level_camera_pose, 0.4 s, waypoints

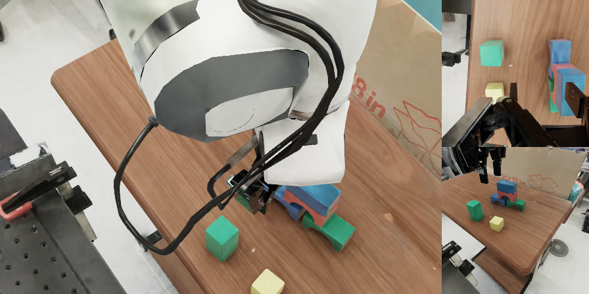R 64 612 309, 0 100 0, 68 0 73, 56. Camera 731, 0 86 51, 100 0 0
R516653327500600500568500573056

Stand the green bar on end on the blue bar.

R502658321501600500570500571056
